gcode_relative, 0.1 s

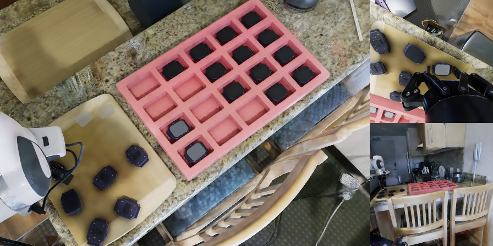R 483 293 30, 0 0 -100, 46 89 0, 75. Camera 308 -38 848, 35 0 -94, 0 -100 0

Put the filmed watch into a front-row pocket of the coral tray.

G91 G1 X0.0 Y0.0 Z0.0 A0.0 B0.0 C0.0 S74.6
